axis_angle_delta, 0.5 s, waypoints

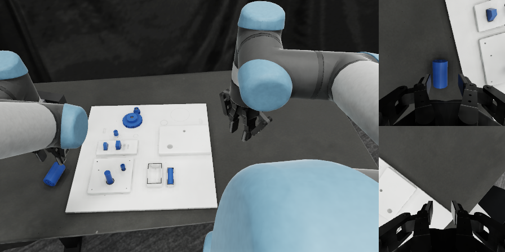R 340 -191 178, 0 0 -100, -83 -56 0, 30. L 398 282 85, 0 0 -100, -36 -93 0, 44. Camera -130 2 726, 67 -10 -74, -15 -99 0

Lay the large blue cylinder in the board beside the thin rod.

right gripper: 3.0
left position: -0.5 1.1 -0.2; rotation: 0.01 0.04 -1.00 0.7; gripper: 4.4
